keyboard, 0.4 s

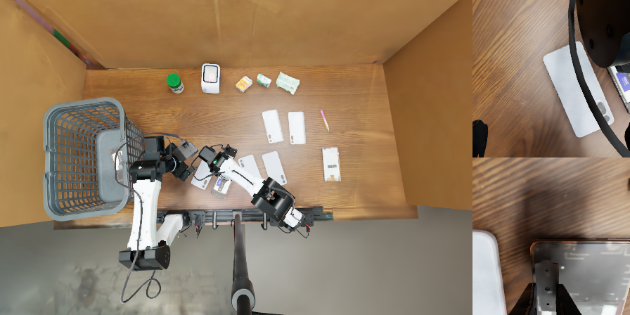R -66 987 93, -2 100 1, 92 3 -39, 14. L -206 826 113, 33 91 25, 64 -2 -77, 95. Camera 1019, 0 99 15, 100 0 0

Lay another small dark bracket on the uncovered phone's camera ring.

R> f1 x4
